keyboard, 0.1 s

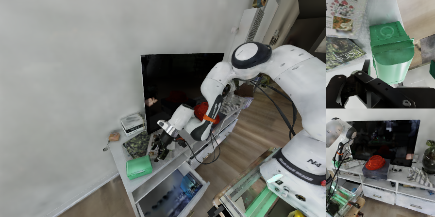R -35 548 356, -52 79 -31, 28 -19 -94, 87. Camera 1157, 2 53 85, 100 -4 0

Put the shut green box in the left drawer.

> a2 f4 s1
